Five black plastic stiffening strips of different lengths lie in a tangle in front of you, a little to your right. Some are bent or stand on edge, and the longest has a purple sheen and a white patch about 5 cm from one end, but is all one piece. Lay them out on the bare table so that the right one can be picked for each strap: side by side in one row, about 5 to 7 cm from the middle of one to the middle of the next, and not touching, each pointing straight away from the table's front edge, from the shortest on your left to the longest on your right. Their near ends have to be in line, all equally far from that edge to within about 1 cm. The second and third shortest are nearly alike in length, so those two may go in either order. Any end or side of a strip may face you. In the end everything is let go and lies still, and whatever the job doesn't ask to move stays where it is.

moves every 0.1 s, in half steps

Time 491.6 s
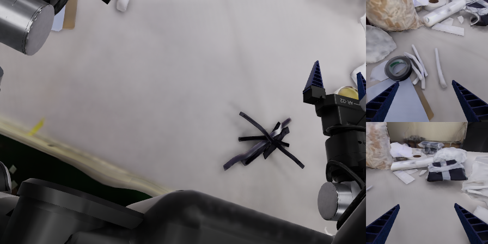C570 R641657298517525595599497483103e620650167 L515658342546556569583501444103e469647239

R496504491491502504460
R491508482480504506460
R480508465463506512470
R473514451448508515489e543510577
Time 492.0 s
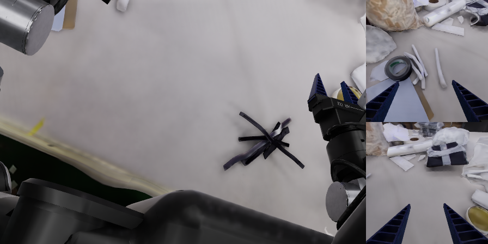C570 R639661293518543589598499481063e621651170 L515658342546556569583501444103e469647239

R466510443440510517500e558508622
R462514437432510520500
R458518432426510522500e696390657
R459518429421512522500e748306647
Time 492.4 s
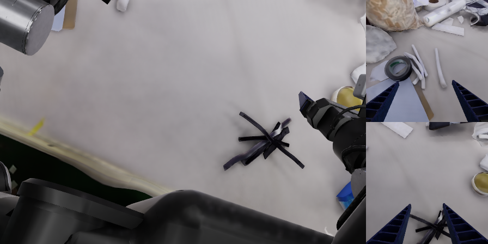C570 R628666281509579560597507475061e640645196 L515658342546556569583501444103e469647239

R484530408412514514500e708284635
R500528400407518510500e628312620
R512516423429520505500e560374582
R509506459457514504500e519436547
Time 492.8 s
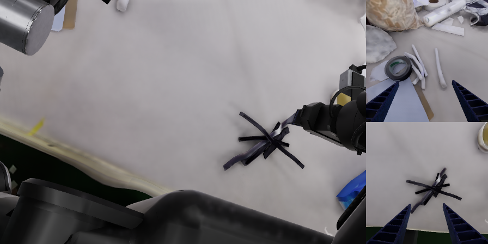C570 R625671267504598518594502466061e663618214 L515658342546556569583501444103e469647239

R502504484482504502500
hold
hold
hold
hold
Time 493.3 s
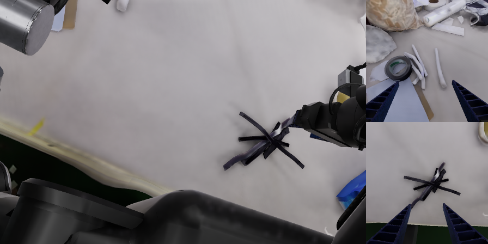C570 R625671265504599510594500465061e663616216 L515658342546556569583501444103e469647239

R503506498500488500465
R505512497500478500465
R510526489497458499478e521470481
R515536486497442499495e527460475
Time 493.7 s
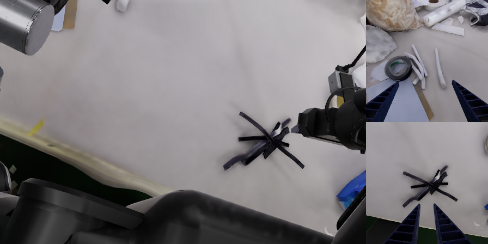C570 R626675264501599510599500488026e665613214 L515658342546556569583501444103e469647239

R522544483497432499500
R520550480497426499500
R521558477496426498500
R519562478496428498500
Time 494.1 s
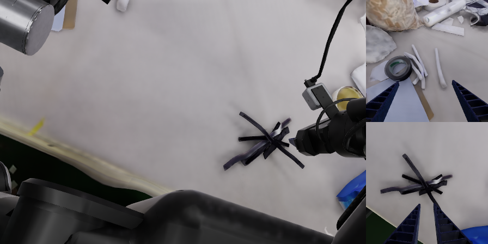C570 R630683262497600509593499537026e668610209 L515658342546556569583501444103e469647239

R519568481497438499500
R517572482497446499500
R510560486497466499500
R503546491497482499500
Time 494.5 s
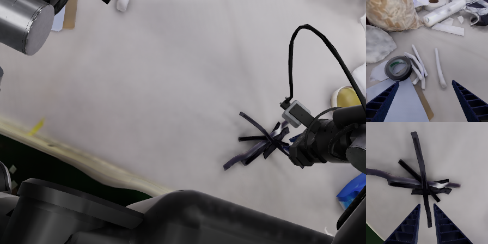C570 R633697259495600506571499570026e668612205 L515658342546556569583501444103e469647239

R498524497498492501500
R498510497
hold
hold
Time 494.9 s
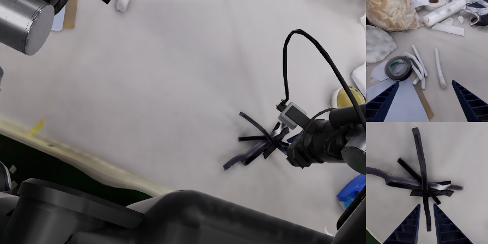C570 R633699259495600505570500572026e668613205 L515658342546556569583501444103e469647239

hold
hold
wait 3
R500512500
R497526499
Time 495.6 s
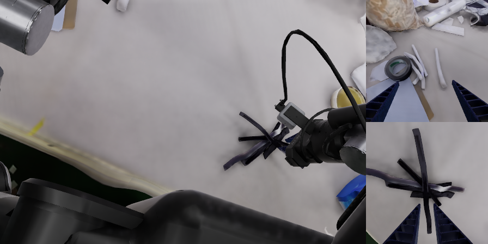C570 R633700259495600505570500572026e668614205 L515658342546556569583501444103e469647239

R498530497
R501526497
R503518498
R501514497
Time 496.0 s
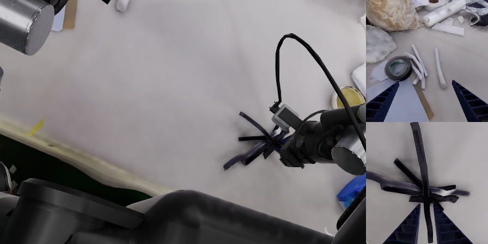C570 R633705259495600505570500572026e666616205 L515658342546556569583501444103e469647239

R500508500500500500474
R500504500500500500474
R502500499500500500488
R502500499500500500491
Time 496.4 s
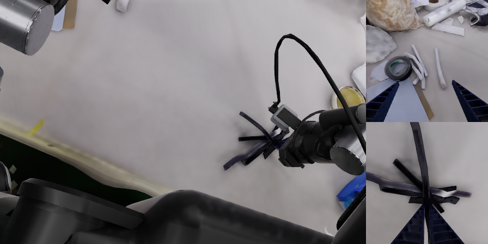C570 R632706259494600505570500572010e666617205 L515658342546556569583501444103e469647239

R502500499500500500491
R501500497500500500491
R501484497
R502468499
R500458504
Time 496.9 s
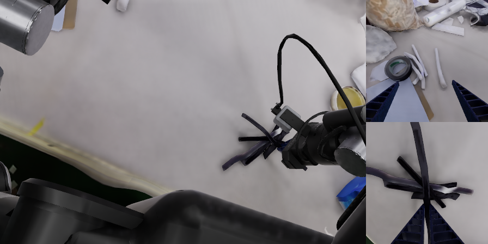C570 R633703257494600504570501572010e667615205 L515658342546556569583501444103e469647239

R500456507
R500474507
R500490507
R499496506
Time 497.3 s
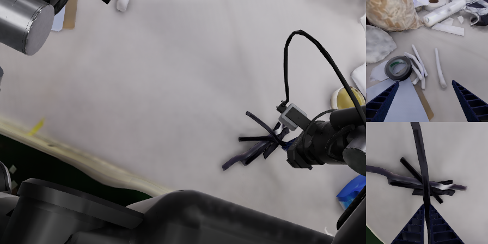C570 R633699258494600505570501572010e668613205 L515658342546556569583501444103e469647239

R500496504
R498496504
R498498504
R499498503
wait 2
R503498512500510500491
R505498523500520500491
R509496544499538498491
R512496559499552498491
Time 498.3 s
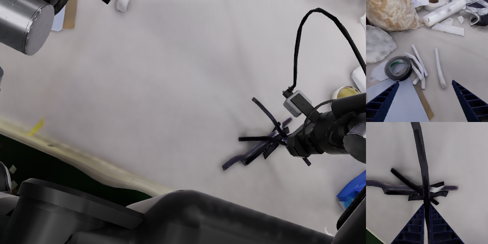C570 R633698263496600505580500560010e667614208 L515658342546556569583501444103e469647239

R514496574500562500491
R519500578498568501491
R519502581498570501491
R520504580499570498491
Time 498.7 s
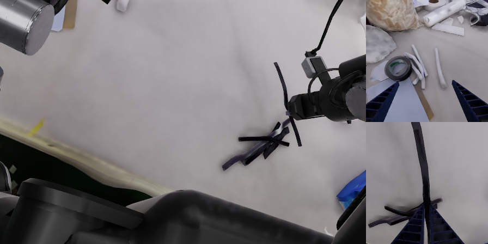C570 R637698280499600506600501509010e659618221 L515658342546556569583501444103e469647239

R520510580499570498491
R519516578500570500491
R518524572498564501491
R518530565497558499491
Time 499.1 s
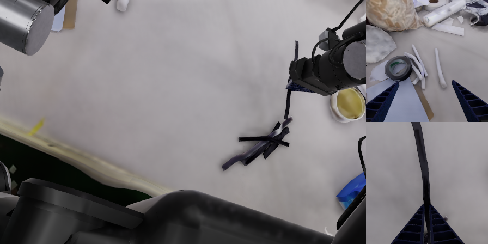C570 R640702296502600506593501462010e649620233 L515658342546556569583501444103e469647239

R515536545499540498491
R510538527500522500491
R507536510497510499491
R505528504
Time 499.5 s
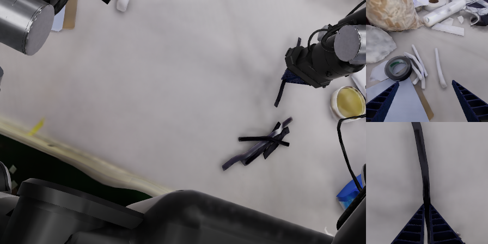C570 R641708302503600505586500449010e641620240 L515658342546556569583501444103e469647239

R504520500
R505514497
R501508497500500500514
R501504497500500500514
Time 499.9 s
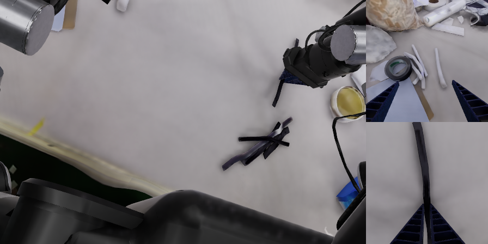C570 R641710302503600505586500449012e640621241 L515658342546556569583501444103e469647239

R501504497500500500511
R504504495
R504504495
R502502496
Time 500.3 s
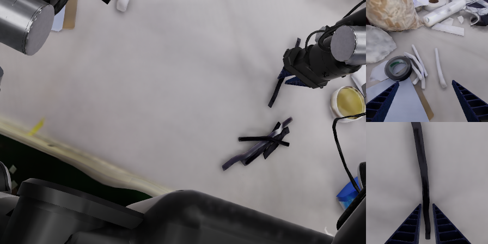C570 R642710302503600505586500449023e640621241 L515658342546556569583501444103e469647239

hold
hold
hold
hold
R497484492500502500500
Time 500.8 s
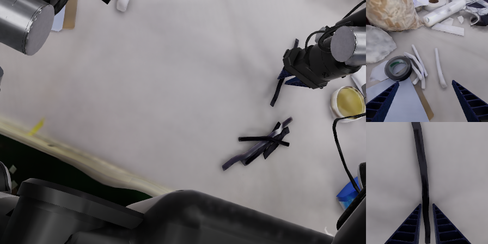C570 R642710301503600505586500448023e641621240 L515658342546556569583501444103e469647239

R493466485500506500500
R481456463500524500500
R466452441502544499500
R459464422502554499500
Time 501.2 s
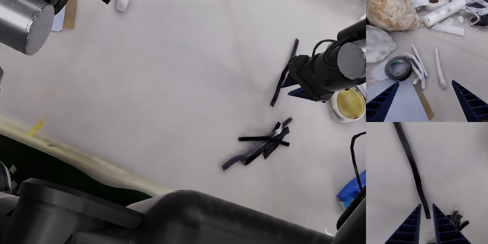C570 R639703293505600504574499432023e649622232 L515658342546556569583501444103e469647239

R453472416503560501500
R453482409503562501500
R454486411503562501500
R457496416501558502500
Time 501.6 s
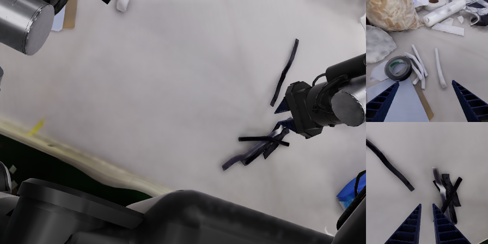C570 R630699275507600502534499406023e654628217 L515658342546556569583501444103e469647239

R460502423502554499500e519506448
R472508446502536499500e520492468
R482512464500518500500
R492508484500508500500
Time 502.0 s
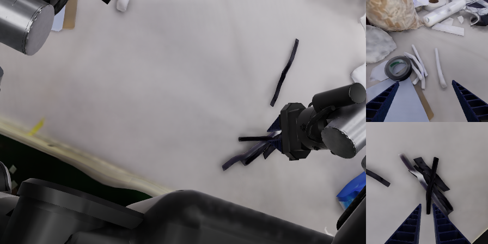C570 R624700263508600500504500400023e657629209 L515658342546556569583501444103e469647239

R497502495
hold
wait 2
R500512500
R500526500
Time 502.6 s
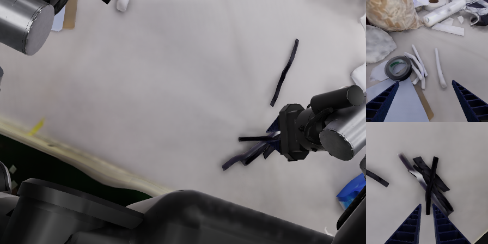C570 R624702263508600501505501400023e657629209 L515658342546556569583501444103e469647239

R499532498
R499528498e505492504
R499518498e509488506
R503510501
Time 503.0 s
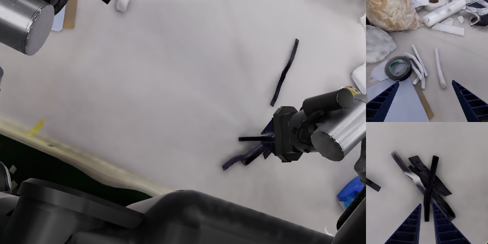C570 R624707262508600500505500400023e657629209 L515658342546556569583501444103e469647239

R501506502500502500477
R501502502500502500477
R499500503500500500490
R499500503500500500490
R499500503500500500490
hold
R500484500
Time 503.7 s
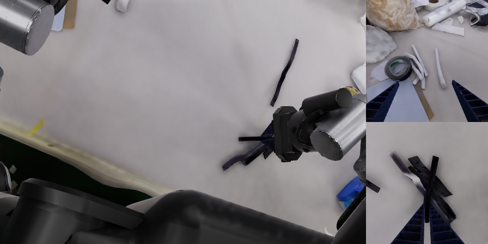C570 R624707262508600500504500400011e657629209 L515658342546556569583501444103e469647239

R500468500
R500458504
R500458507
R500474507e514476510
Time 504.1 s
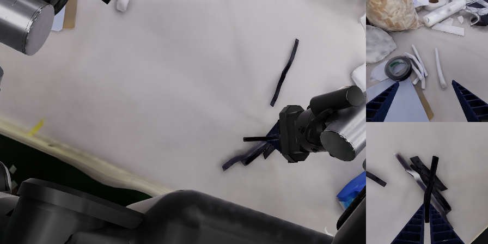C570 R624700262508600500504500400011e659627210 L515658342546556569583501444103e469647239

R500490504e512482507
hold
hold
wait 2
R496498512500492500490
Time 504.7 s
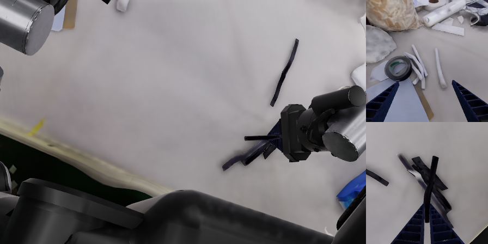C570 R624699263508600500505500400011e659625212 L515658342546556569583501444103e469647239

R495496522500482500490
R490496544500466500490
R487496561500452500490
R481494577500442500490e479476571
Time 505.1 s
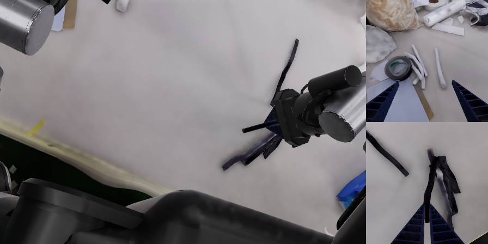C570 R621698272507600502534500406011e656623220 L515658342546556569583501444103e469647239

R481496581500438500490e472472575
R484498586502438499490
R485502584502438499490
R482504583502438499490
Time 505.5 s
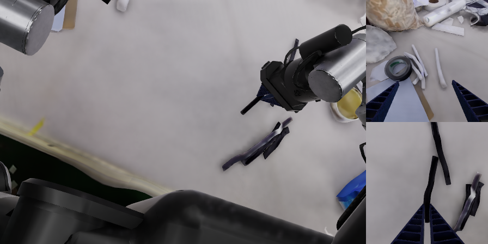C570 R617698290505600506575501433011e649619234 L515658342546556569583501444103e469647239

R484506582501438497490
R484510575499444498490
R487514568499450498490
R493522548500468500490
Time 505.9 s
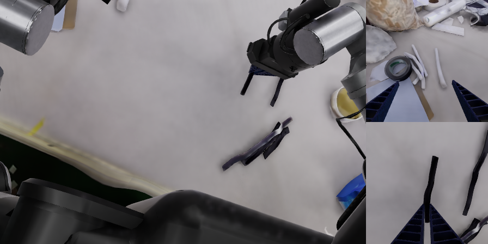C570 R613701304502600508595500468011e638616245 L515658342546556569583501444103e469647239

R497524533500482500490
R501526516499492498490
R498522508
R501516502
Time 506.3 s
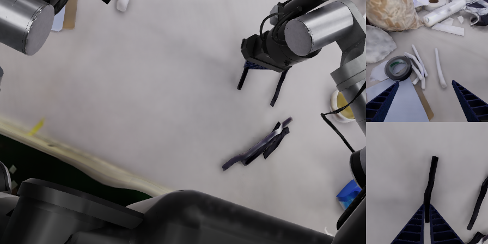C570 R613705308502600508597500474011e632617248 L515658342546556569583501444103e469647239

R502512499
R502508499500500500524
R501506497500500500524
R501504497500500500518
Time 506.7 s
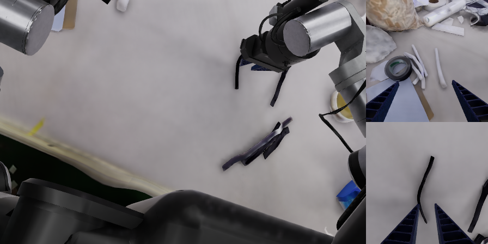C570 R613706308502600509597500474031e632617248 L515658342546556569583501444103e469647239

R501504497
hold
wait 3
R497492485500504500500
R497484469500508500500
